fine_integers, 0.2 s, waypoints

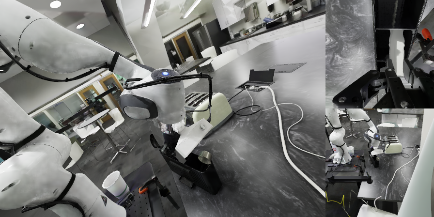R 347 40 140, -19 46 -87, -93 -36 1, 22. Camera 326 -429 473, 13 94 -30, 84 -27 -48
34747,4018,14029,-23018,15877,6193,2159

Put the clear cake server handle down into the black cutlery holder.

35845,3531,12803,-23153,15768,6007,439
